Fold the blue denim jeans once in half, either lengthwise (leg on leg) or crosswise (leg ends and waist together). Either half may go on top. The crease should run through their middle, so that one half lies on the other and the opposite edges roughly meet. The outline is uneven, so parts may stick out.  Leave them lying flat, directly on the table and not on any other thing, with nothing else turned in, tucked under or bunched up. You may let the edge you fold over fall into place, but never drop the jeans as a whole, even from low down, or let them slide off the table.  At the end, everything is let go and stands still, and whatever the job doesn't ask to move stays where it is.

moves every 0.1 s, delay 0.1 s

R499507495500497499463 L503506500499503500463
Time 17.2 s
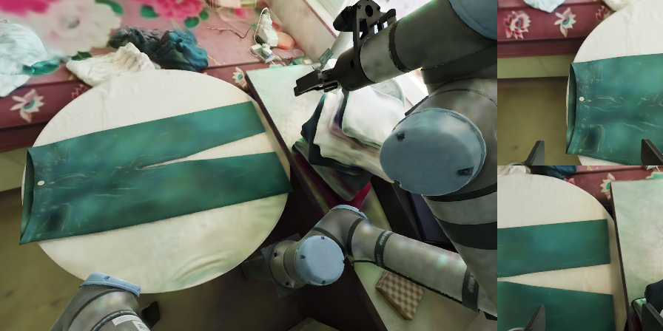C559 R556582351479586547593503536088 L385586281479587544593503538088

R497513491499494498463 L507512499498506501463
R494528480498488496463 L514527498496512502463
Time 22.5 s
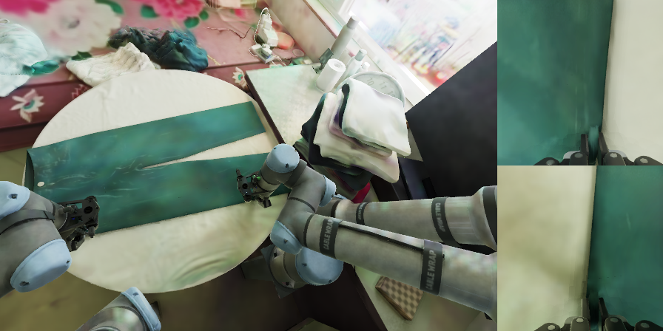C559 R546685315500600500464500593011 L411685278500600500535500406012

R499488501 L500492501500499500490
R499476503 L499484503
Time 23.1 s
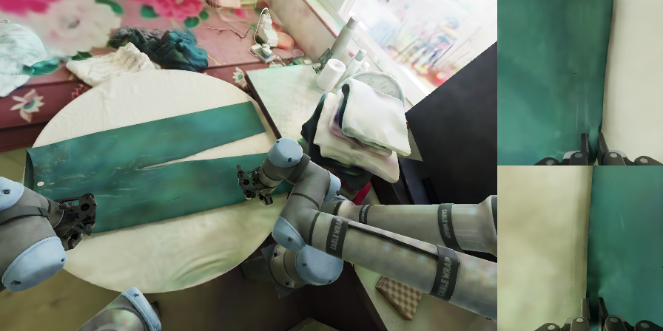C559 R545677316500600500465500594011 L410680278500600500536500407012

R487425530496500498490 L491451522496500498490
R484423538493500497490 L488450527494500497490
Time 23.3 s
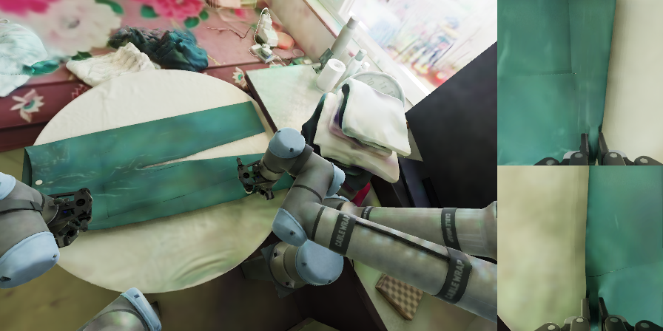C559 R544669319501600499465501594011 L409675280500600499536499407012

R481423545491500497490 L487449531492500496490
R477427552489500496490 L485452535490500495490
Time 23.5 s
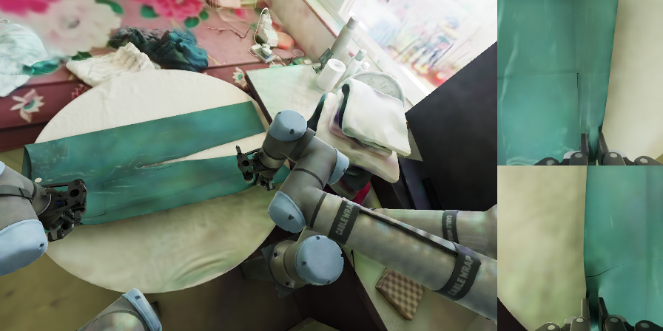C559 R542660323502600497465504594011 L408669283501600497536497407011

R475431558488500495490 L484455538488500495490
R472438564487500495490 L482460542487500494490
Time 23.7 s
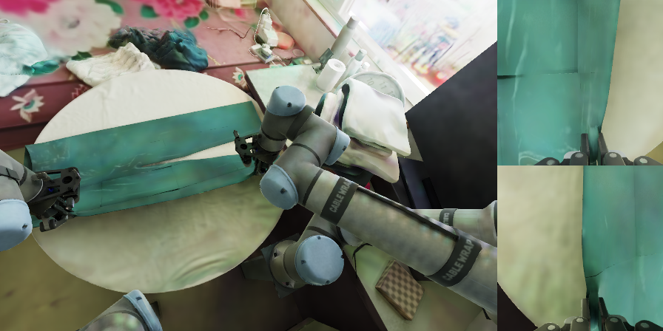C559 R540651329504600493465508593011 L406664287503600493536492407011

R470444569486500494490 L481464545486500494490
R468453574486501494490 L480470548486500494490
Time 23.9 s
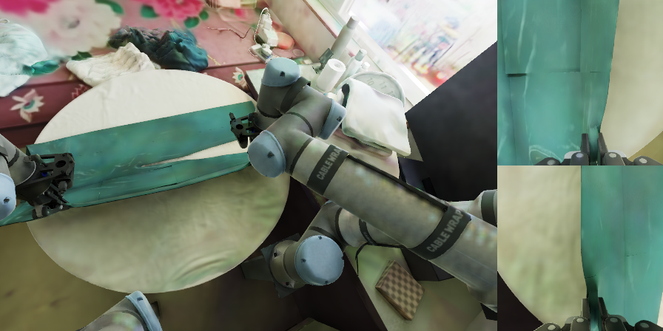C559 R536643336506599487465514593010 L404658292505599488535487407010

R466460577486501494490 L479474550486500494490
R465469581486501494490 L478480552486500494490
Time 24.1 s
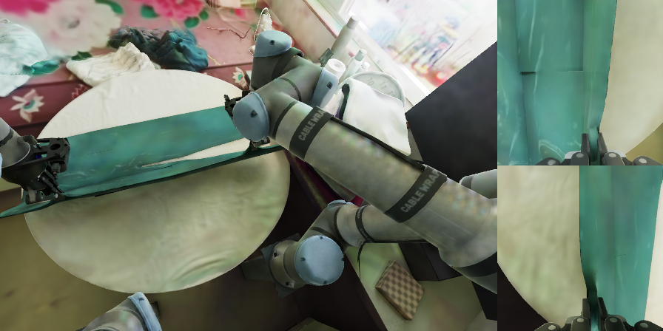C559 R532637345509598482466520592010 L402655297508598482535480408010

R464477583486500494490 L478485554486500494491
R463487585487500495490 L477491555487500494491
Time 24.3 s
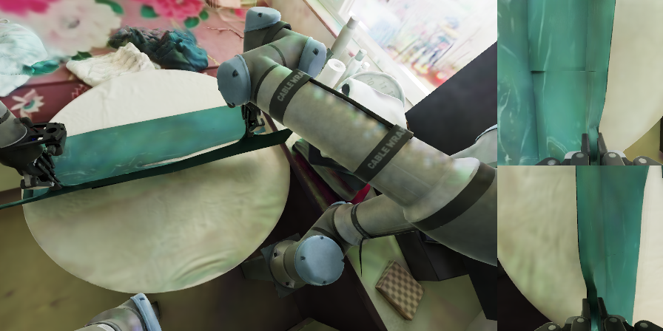C559 R528633354511596476467526590010 L399652303510597476534474410010

R463495585488500495490 L477496555488500494491
R463506585489500496491 L477503555489500495491
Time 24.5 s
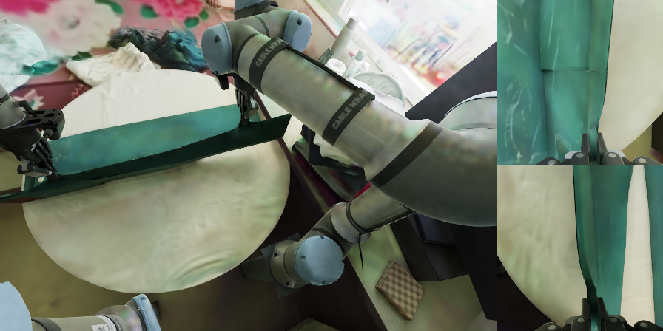C559 R524630364514595471467532589010 L396650310513595471534468411010

R463514585490500496491 L477509555491500495491
R464524583493500497491 L478516554493500497491
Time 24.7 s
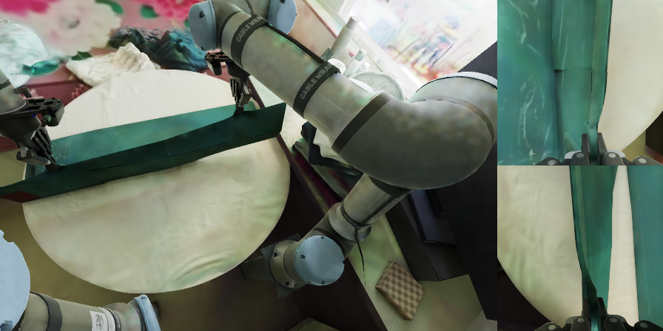C559 R520630372515593467468536588010 L394650315514594468533465413010

R465532581495500498491 L478521552495500498491
R466543577497501499491 L479527550497500498491
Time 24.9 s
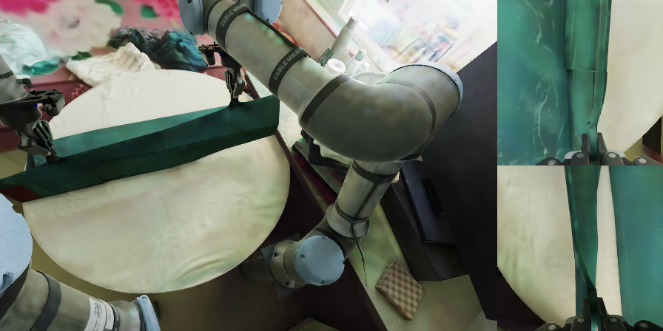C559 R515632385517591463468540586010 L390651323516592464532461414010

R468550574 L480533547
R471560568 L482539542
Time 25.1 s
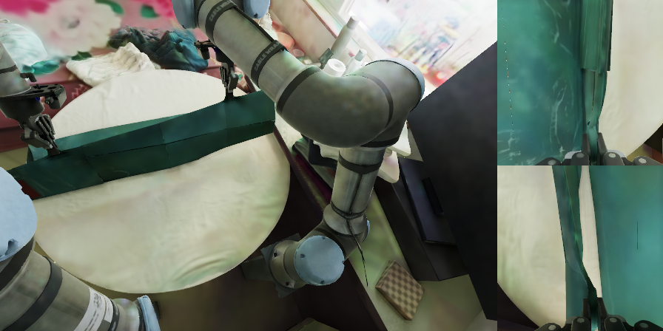C559 R510637394517591462468542585010 L387654329516591463532459414010

R473566563 L484544540
R477568555 L486544535
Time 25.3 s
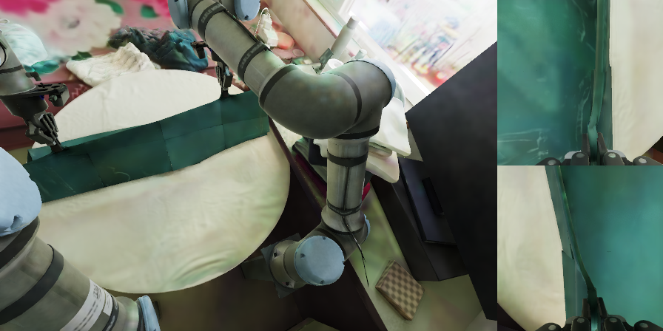C559 R507644402517591461469542585010 L385658334517591462532458415010

R480569547 L488545531
R484565537 L491542524
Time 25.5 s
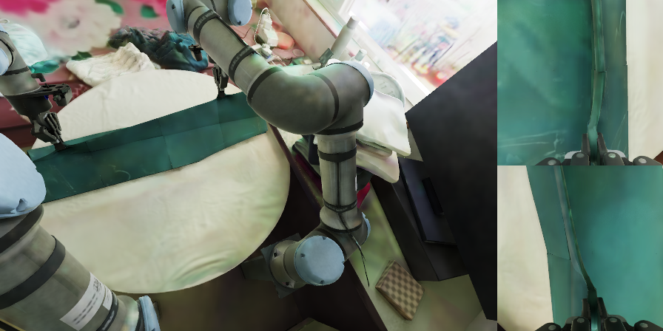C559 R504649408517590461469543585010 L383662338517591462532458415010

R487561530 L493538519
R491551522 L495532514
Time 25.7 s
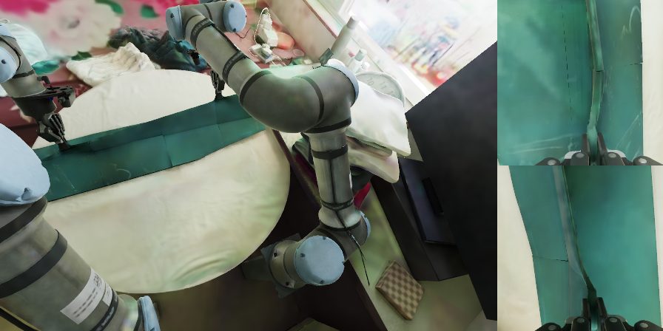C559 R502658413517590461469543585010 L382667341517591462532458415010

R493543516 L497527511
R496533511 L498521508
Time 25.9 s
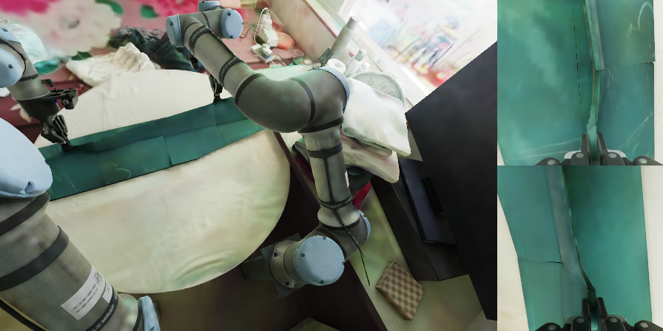C559 R500666417517591461469542585010 L381673343517591462532458415010

R498526507 L499516505
R499518505 L500511503
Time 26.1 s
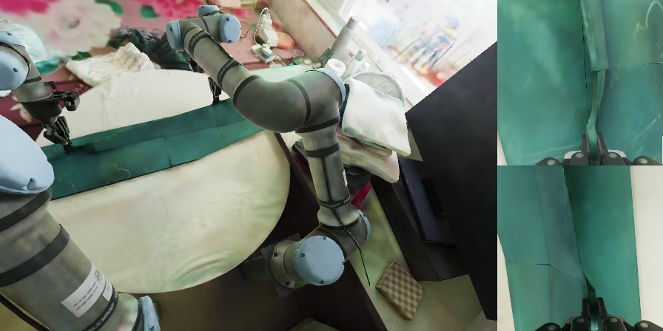C559 R500669418517591461469542585010 L381675344517591462532458415011

R499512503 L501507502
R500508502 L501504501
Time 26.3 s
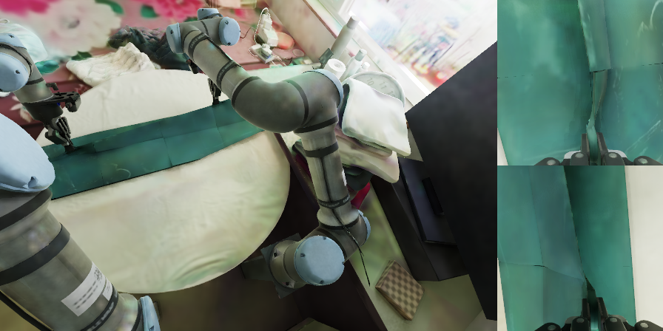C559 R500672419517591461469542585010 L380677345517591462532458415011

R500505501 L501503501
R500504501 L501502501
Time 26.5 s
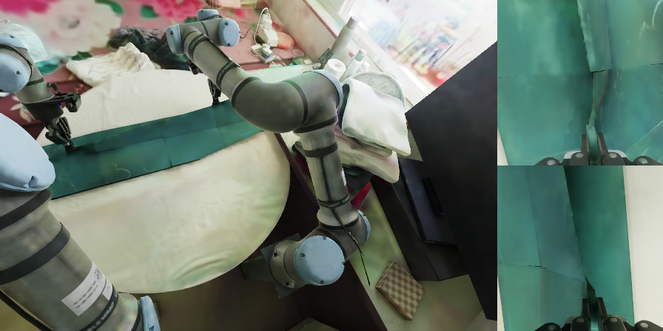C559 R499672419517591461469542585010 L380677345517591462532458415011

R500503501
R500503501
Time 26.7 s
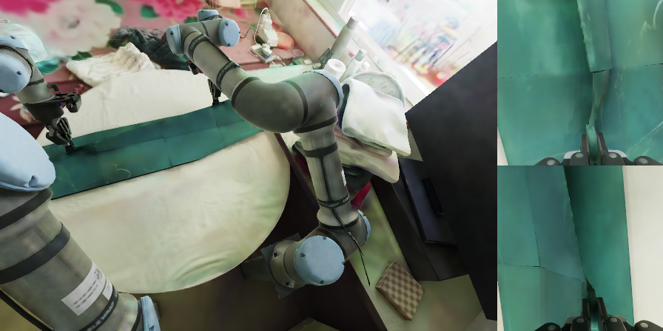C559 R500673419517591461469542585010 L380677345517591462532458415011

R500503501
R500503501
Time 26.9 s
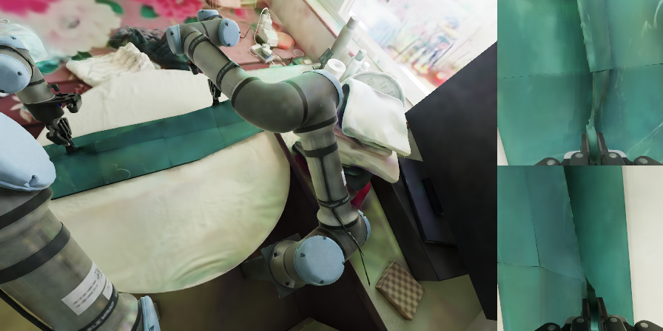C559 R500673419517591461469542585010 L380678345517591462532458415011

R500503501
R500502501
R500502501
R499502500
R499502500
R499502500
R500502500500500500540 L500498500500500500540
R500501501500500500540 L500497500500500500540
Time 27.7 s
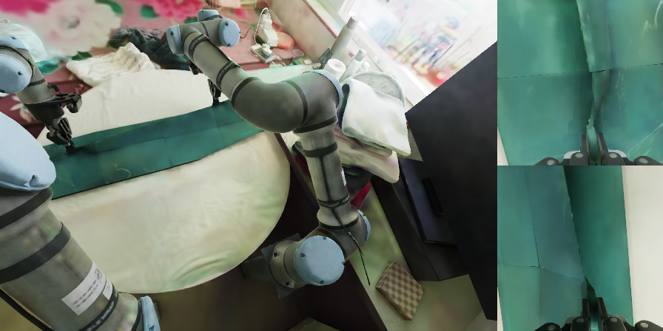C559 R500673419517591461469542585010 L381678345517591462532458415011

R499501501500500500540 L500497500500500500540
R499500501500500500540 L500496500500500500540
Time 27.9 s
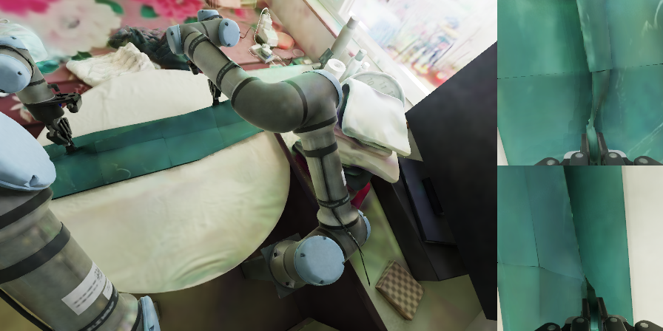C559 R500673419517591461469542585012 L381678345517591462532458415014

R499498501501500500540 L499495501501500501540
R500496501501500500540 L498493501501500501540
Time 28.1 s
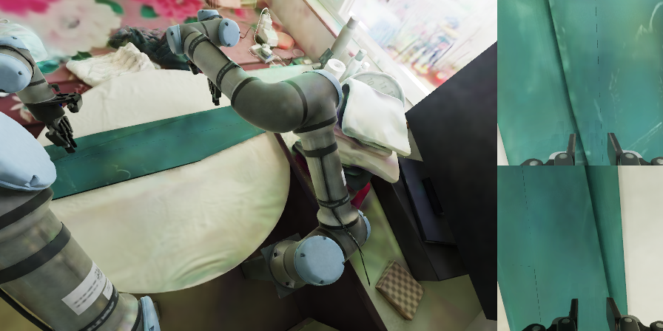C559 R500673419517591461469542585037 L381678345518591462532458415040

R500490501503500501540 L498486502503500502540
R499483501504500501537 L498479502504500502537
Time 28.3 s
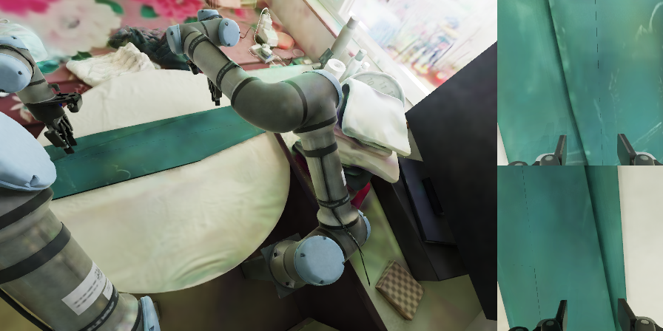C559 R500673419517591462469542585051 L381677345517591462532458415053

R501467499507500503536 L498464502507500504533
R502455498510500504528 L499451502510500505521
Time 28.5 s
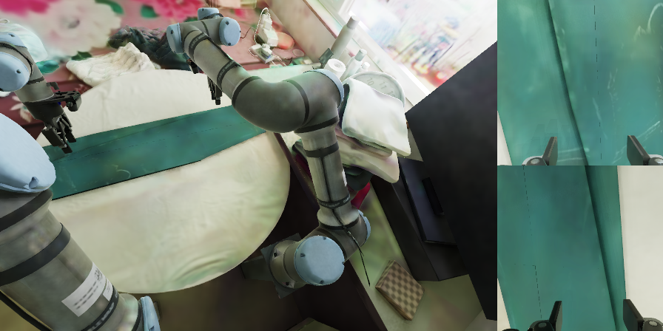C559 R500671419517591463469540586067 L381675346517591463532459414074

R507438490513500506512 L501434499514500506506
R511426482516500507500 L503421496517499508500
